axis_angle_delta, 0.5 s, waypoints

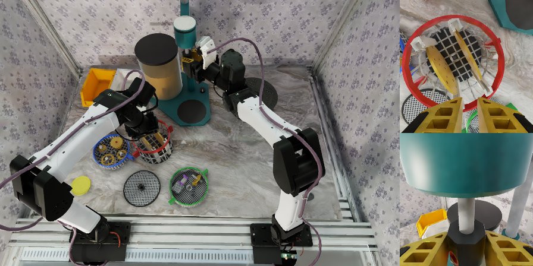R 496 6 328, 65 76 -1, 76 -65 0, 30. L 306 139 172, 22 -12 -97, 26 -95 18, 12. Camera -84 -49 877, 48 2 -88, 1 -100 -2

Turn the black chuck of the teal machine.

right position: 0.1 -0.2 -0.1; rotation: 0.00 0.00 -1.00 0.1; gripper: 2.6
left position: 0.0 0.0 0.0; gripper: 1.1
